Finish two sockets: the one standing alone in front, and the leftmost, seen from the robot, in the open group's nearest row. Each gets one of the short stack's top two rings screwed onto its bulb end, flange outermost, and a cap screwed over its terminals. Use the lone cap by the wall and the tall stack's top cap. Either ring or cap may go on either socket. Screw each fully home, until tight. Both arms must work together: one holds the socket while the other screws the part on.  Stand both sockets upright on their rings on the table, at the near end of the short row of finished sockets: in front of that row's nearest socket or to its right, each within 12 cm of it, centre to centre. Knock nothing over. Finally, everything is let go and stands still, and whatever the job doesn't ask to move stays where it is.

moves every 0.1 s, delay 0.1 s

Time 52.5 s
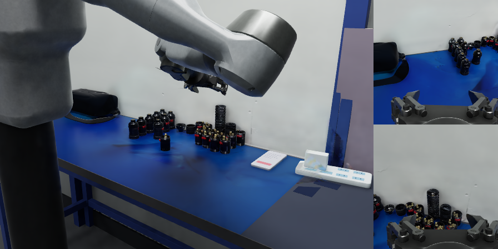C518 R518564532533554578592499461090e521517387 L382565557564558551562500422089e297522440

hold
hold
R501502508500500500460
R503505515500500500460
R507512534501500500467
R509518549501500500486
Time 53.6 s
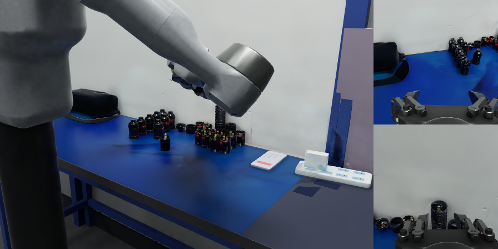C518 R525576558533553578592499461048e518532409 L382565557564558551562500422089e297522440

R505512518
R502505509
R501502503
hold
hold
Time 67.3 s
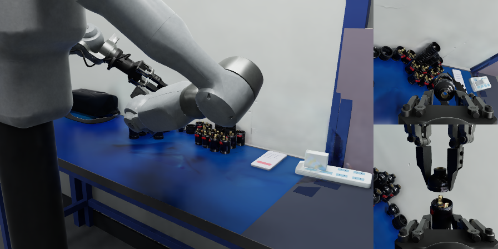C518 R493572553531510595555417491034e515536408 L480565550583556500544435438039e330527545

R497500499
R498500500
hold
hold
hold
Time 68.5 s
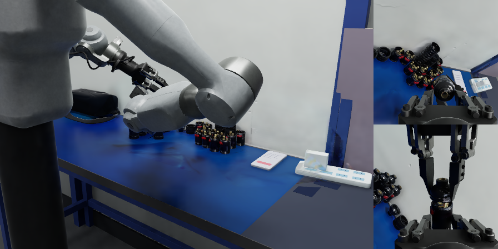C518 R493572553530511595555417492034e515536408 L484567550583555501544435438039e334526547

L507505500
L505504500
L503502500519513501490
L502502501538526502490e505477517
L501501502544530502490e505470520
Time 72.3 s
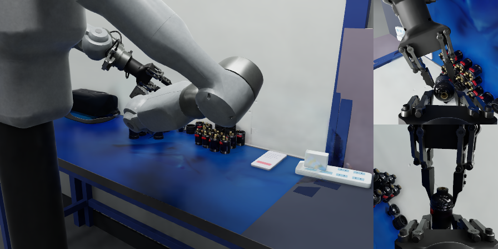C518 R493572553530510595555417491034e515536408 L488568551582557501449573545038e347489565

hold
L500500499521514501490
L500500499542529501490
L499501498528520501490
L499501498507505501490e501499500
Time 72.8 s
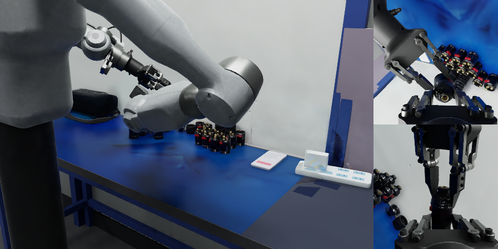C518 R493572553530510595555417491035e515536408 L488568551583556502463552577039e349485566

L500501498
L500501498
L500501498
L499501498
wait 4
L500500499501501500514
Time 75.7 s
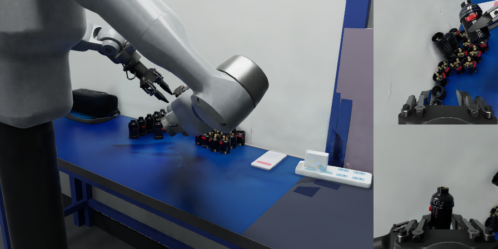C518 R498568554499501600548588499035e512534394 L485579578569571514477539411048e348510560

R512498500501495546490 L510522528472464498500
R510498500501494546490 L511527525478471499500
R511497501501494546490 L513530525485479501500e531504500
R509500501501496534490 L517537518492489501500e534504499
R507502501500498521490e488513501 L519540517499496501500
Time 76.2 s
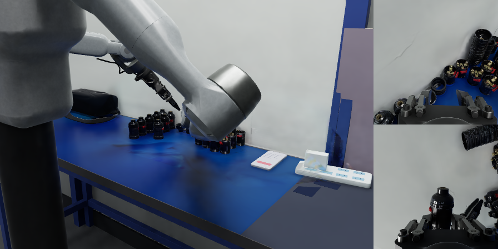C518 R501566554489492599468595504035e509537393 L493592587564576516524500403048e361519557

R502502500500499510490e487512499 L514532512
R502501500500501504490 L508522510
R500502500 L502511508e510495502
L499504506e505494503
L498500507
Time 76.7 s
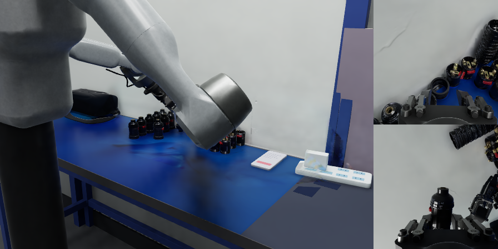C518 R503566554489491599455589504035e505541393 L499603589563576516525499403048e371520555

L498499506
L498499505
L499499504
L499499504
L499500503
hold
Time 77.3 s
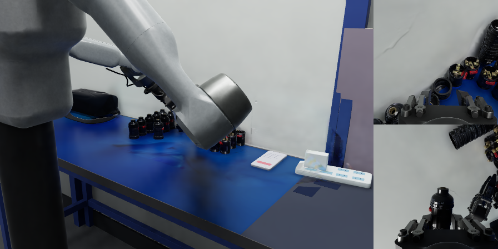C518 R502566554489491599455589503035e505541393 L499603590563576517526500403048e372519556

hold
hold
L503503501
L506506502
L511511502
L513514503e522495499
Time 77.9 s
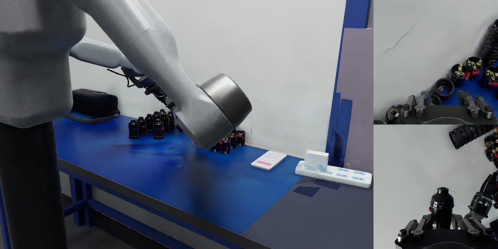C518 R502566554489491599455589503035e505541393 L500605591563576517526500403048e374519555

L511514504e521494499
L508512505
L505509503
L503506500
L501504499499500501484
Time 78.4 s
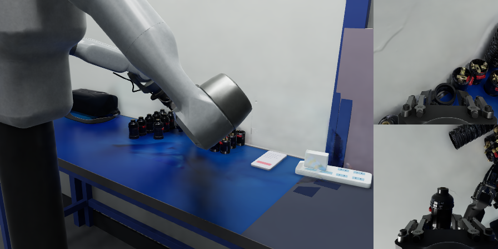C518 R502566554489491599455589503035e505541393 L505610593563576517526500403048e382518554

L502503498499501500484e505494502
L501501498500501500488e503494502
L500501500501500501493
L501501498500500500493
L501500497500501500493
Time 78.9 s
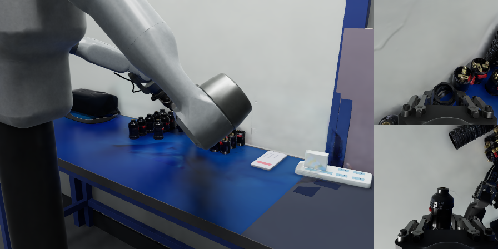C518 R502566554489491599455589503035e505541393 L505611593562577517526500403039e383517555

hold
hold
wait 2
L499496500
L498491500
L490475499500499500488
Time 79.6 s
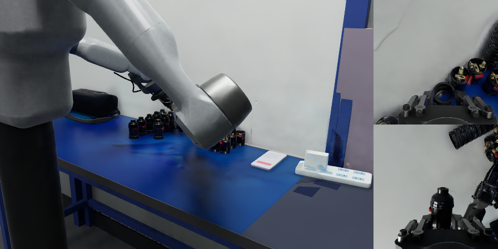C518 R502566554489491599455589503035e505541393 L505610592562577516525500403039e381516555

Re492507498 L483461497
Re490508498 L477450492499499498490
L473447487497498497490e453476514
R496501502 L475454485490487493490e453487507
R493501505499501499490 L480461484485478489490
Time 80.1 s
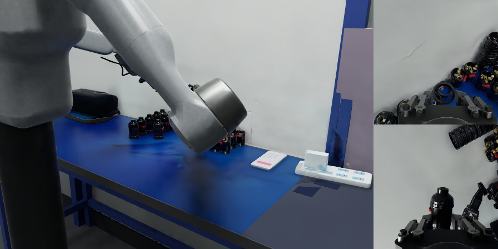C518 R503566554490491599454589503035e503543393 L493591591563576518533495406039e364511560

R487500510499503500490e483515503 L482470479479472486490
R482499514499503500490e478519505 L483472481476468485490
R480499516499504501490 L484472483476467485490e467518485
R481498516498504501490 L485472482476467485490
R479498516498504501490 L484473483476466484490
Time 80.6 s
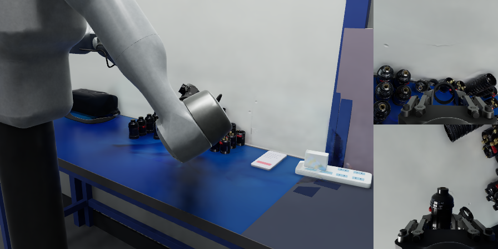C518 R497567560496494600455589504035e497548395 L483576584567569526570452447039e345517555

R478498517498504501490e477517511 L484472482476466484490
R478498517498503501490e476517512 L482473482476467485490
R481497516499504501490 L484472483477468485490e489527478
R487498512499503501490 L487476484479470486490e497530477
R488499509499502501490 L491479482480472486490
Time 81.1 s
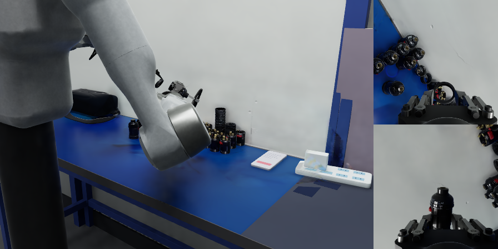C518 R487567568503498600455589503035e489554401 L473564577564566539564426520039e337527547

R496499505 L504490483487483491490
R498500502 L515500483494492496490
L515506489497497499490e520523486
L511507493e515522484
L504505499
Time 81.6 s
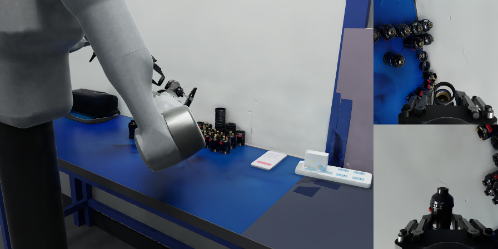C518 R485566570504498600455589504035e487556403 L477561569562566542549425545039e342538540

hold
hold
hold
hold
hold
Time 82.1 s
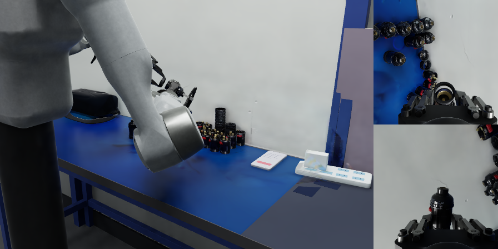C518 R485566570504498600455589504035e487556403 L477562569562566542548425546039e344540538

hold
L502500500500501502490
L504501499500501505490
L507500500501501504490
L508502500500501503490e516509494
L507505500e514514489
L507505500
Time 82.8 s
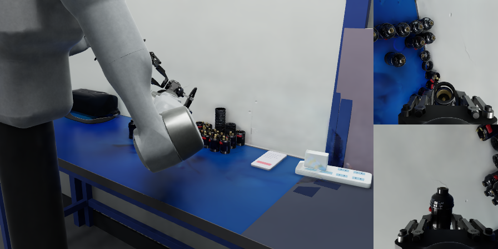C518 R485566570504498600455589504035e486556402 L480563569559570541554428544039e349541539

L504504501
L503502500
L502501500e504507493
Le503506493
hold
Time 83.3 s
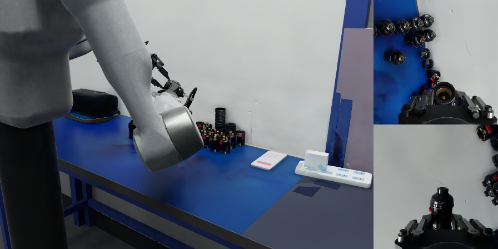C518 R486567570504498600455589503035e486556402 L482564569558570541554429545039e352544536

hold
hold
L501500500502501500490
L501501500503502499490
L501501500513508497490
L501500500522513496490e472505487
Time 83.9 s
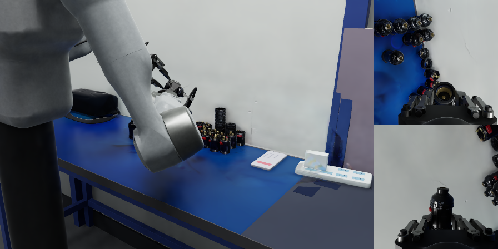C518 R486566570505498600455589504034e486556402 L482564569561567543554426539039e350544535

L500501499528517495490e463502486
L499501499531518494490
L498501500532519494490
L499501500531519495490
L499502500531519495490
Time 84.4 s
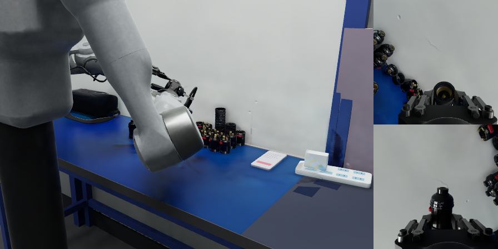C518 R486566570505498600455589504034e486556403 L483564569582534547548415479039e333542531

L499502500532519495490e483492499
L499502500532519495490e491495500
L499502501530518494490
L499502501523514496490
L500502501517510497490
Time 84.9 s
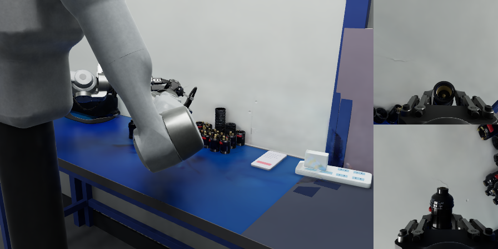C518 R485566570504498600455589504034e486556403 L483564568596503527522438424039e327538532

L501500501509505498490
L501500502503502500490
hold
L500498501
L500498501
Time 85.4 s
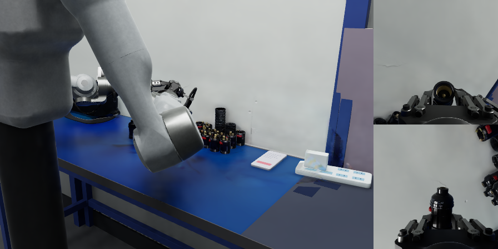C518 R486567570505499600455589503034e486556402 L483564568598498519516447417039e328537534

L500498501
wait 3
L500499501499502503490
L500500500499504507490
L500499500497508514490
L500500500496512519490
R500498500 L500498500496514521490
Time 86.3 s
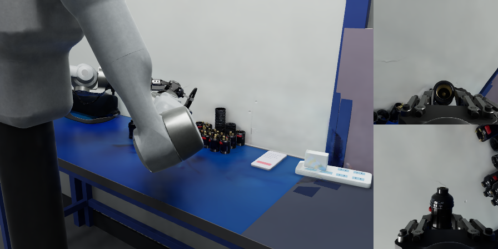C518 R486567570505499600455589503034e486556402 L483565568599514510516447417039e328532539

L500498500496514521490
L500498501496514521490
L500500501496514521490
L501500501497510516490
L501500501498506510490
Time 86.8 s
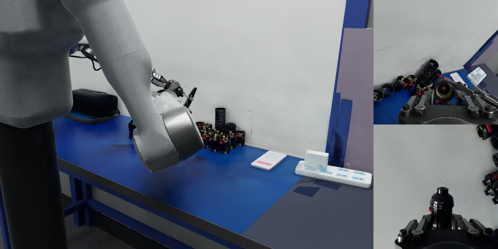C518 R485566570504498600455589504034e486556402 L483564568586549484515447417039e335520551

L500502501500500500490e500483509
L501502501502495493490e487490501
R498503499 L498503500502496495490
R498502499 L498503499
hold
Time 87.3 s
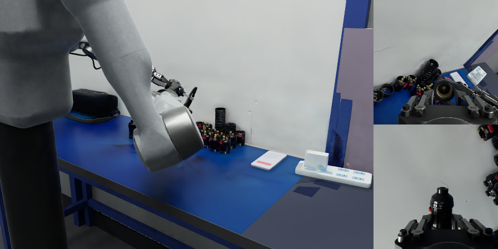C518 R486566570505498600455589504034e486556402 L483564568587548485515447416039e336515554

hold
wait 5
L500500501521513496490
L500500501543526491490
L500500501528517494490
L500500499506505499490
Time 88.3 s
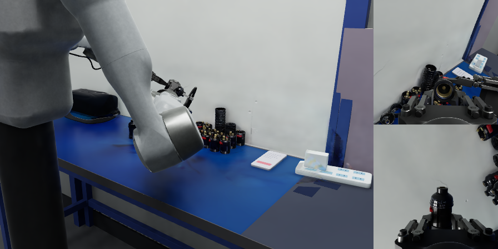C518 R485566570505498600455589504035e486556402 L483564568587546484494478403039e335513555

hold
hold
hold
hold
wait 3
L500500499502501500514
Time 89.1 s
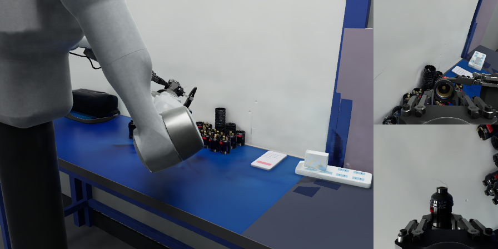C518 R485566570504498600455589504034e486556402 L483564569587546483492481402039e336512555

L500500500503501499514
L500500500503502499511
L499502500503502500500
L493499501
L487496502499499500500
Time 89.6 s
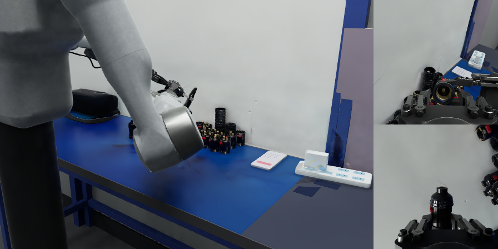C518 R485567570504499600455589503034e487556402 L483563569587546483489486402051e334511555

R498502500500499493490 L469489505493496501500
R496505499499498486490 L455483506489494501500
R494513496497497473490 L439486507498499497500
R491517494496496462490 L432491503509505493500
R488521494495495457490 L428498503516508491500e447481469
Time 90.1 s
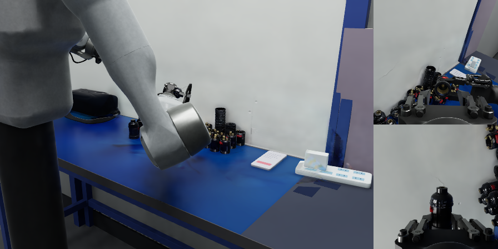C518 R483570569501501600482598499034e491554402 L463556572590541483490481402051e319505550

R488521494495495455490 L430499501519510490500e455481469
R488520494495495455490 L446502501515507493500
R487520493495495456490 L461502502510504495500
R486518494495494457490 L481502499505503497500
R486518494495494457490 L491505501
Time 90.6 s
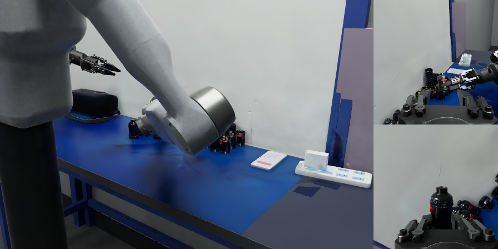C518 R477582565498512599560580491034e501548405 L437554573593531481477508403051e301496540

R488517495496495457490 L498503500
R486517494496495458490 L498503500
R486520495496495461490 L498502499
R486521497497495464490 L499502499
R489531502498497477490
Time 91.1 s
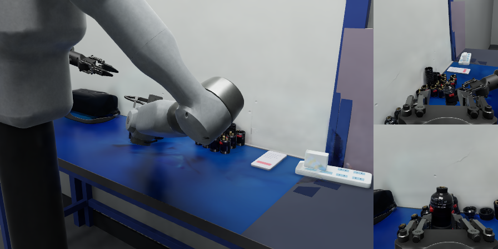C518 R472592562503521598599515493034e505545410 L436554573593532481477509403051e301496539

R491539506499499490490
R495540507499500496490
R495537506
R496526504
R497518502
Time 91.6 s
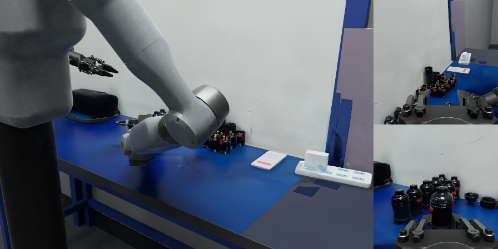C518 R469609565505522597600499495034e500550417 L436555573593532481477509403051e301496539

R498509501
R499506500
R499502500
hold
hold
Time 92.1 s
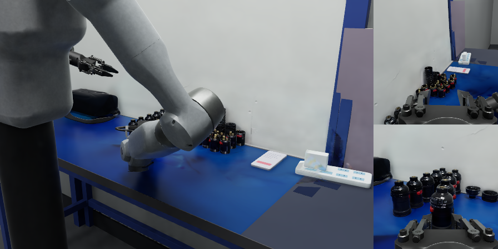C518 R469612565505523597600499495034e498551418 L436555573593532481477509403051e301496539

hold
R499501500500500500518
R499501500500500500518
R499500500500500500515
R500500499500500500505
R500498495
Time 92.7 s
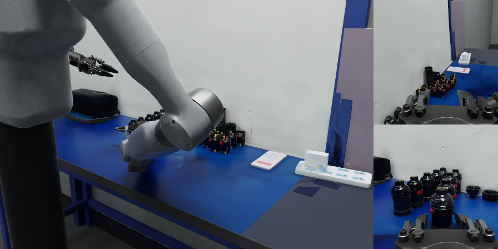C518 R468612565505523597600499495050e498551418 L436555573593532481477509403051e301496539

R500496492
R500491483
R500487476499500500500
R500474475494500500500
R501461477490500500500
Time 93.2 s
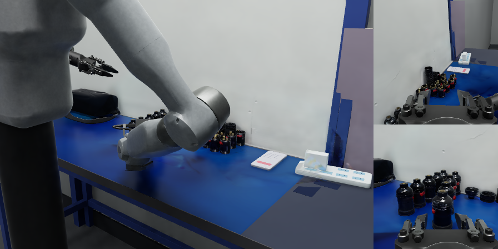C518 R467609558505525597600499495051e501549413 L436555573593532481477509403051e301496539

R508451492490502502496
R517453503488504501500
R529463524487508501500
R537470539487510502500
R539478549488510502500
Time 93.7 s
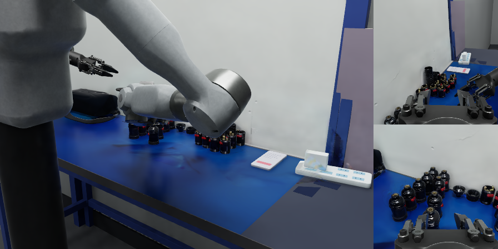C518 R475595557511550586599500488048e509542413 L436555573593532481477509403051e301496539

R538483551490510502500
R528501549494507501500
R518514548498504501500e495495547
R512527541e496493541
R510529539
